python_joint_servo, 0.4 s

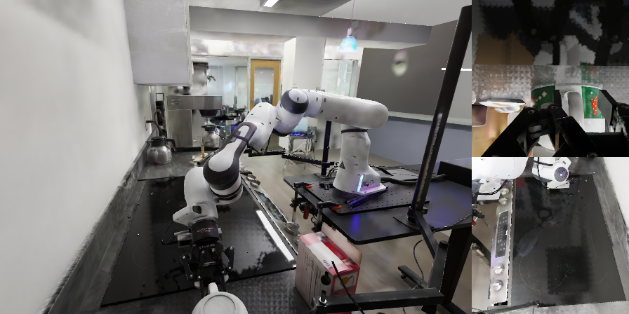R joints -12 79 46 -72 18 142 -107, 685 390 20, -3 82 -57, -100 -4 0, 47. Camera 728 808 479, -22 -93 -29, -97 23 0
arm.servo_j([-0.212, 1.371, 0.799, -1.263, 0.307, 2.485, -1.873])
arm.gripper.move(0.047)

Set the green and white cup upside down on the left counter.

arm.servo_j([-0.398, 1.167, 0.841, -1.472, 0.313, 2.423, -1.848])
arm.gripper.move(0.088)
